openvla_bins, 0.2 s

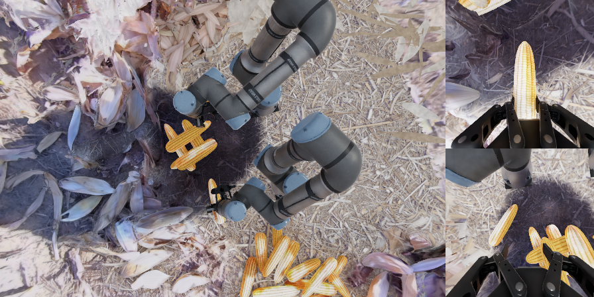R -95 -159 1293, 11 -2 99, 17 98 0, 82. L -28 266 1409, -25 10 96, 94 -20 27, 45. Camera 1469, 1 -5 -100

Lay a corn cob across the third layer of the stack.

142 102 151 124 119 176 237 127 124 89 129 130 125 14
